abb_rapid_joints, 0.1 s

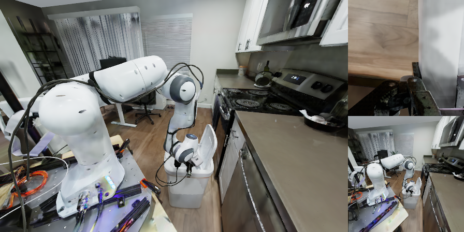R joints -5 75 -1 -111 -8 185 48, 457 -41 -373, -1 -1 -100, 70 72 -2, 27. Camera 32 -418 401, 54 70 -46, 79 -61 0
MoveAbsJ [-4.8,74.6,-1.3,-110.6,-8.4,184.9,47.5], vmax, fine, tool0;
g_MoveTo 27.1;

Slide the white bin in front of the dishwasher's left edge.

MoveAbsJ [-9.4,72.1,-1.1,-116.2,-5.8,188.6,50.1], vmax, fine, tool0;
g_MoveTo 0.3;
